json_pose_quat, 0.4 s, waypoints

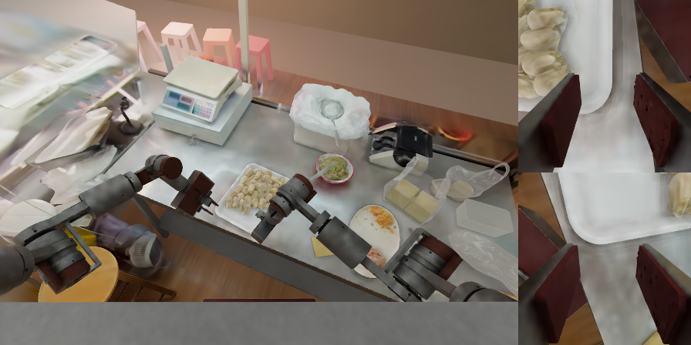R 439 -31 111, 24 8 -97, 76 -63 14, 34. L 525 184 90, -4 -46 -89, -85 48 -21, 33. Base. Camera 62 0 960, 59 0 -81, 0 -100 0
{"right": {"position": [0.439, -0.031, 0.111], "rotation": [0.017, 0.894, 0.429, 0.128], "gripper": 0.034}, "left": {"position": [0.525, 0.184, 0.090], "rotation": [0.133, 0.471, -0.849, 0.198], "gripper": 0.033}, "base": [0.000, 0.000, 0.000]}

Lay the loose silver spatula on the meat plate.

{"right": {"position": [0.439, -0.033, 0.113], "rotation": [0.015, 0.897, 0.423, 0.126]}, "left": {"position": [0.525, 0.186, 0.091], "rotation": [0.133, 0.475, -0.847, 0.196], "gripper": 0.034}}
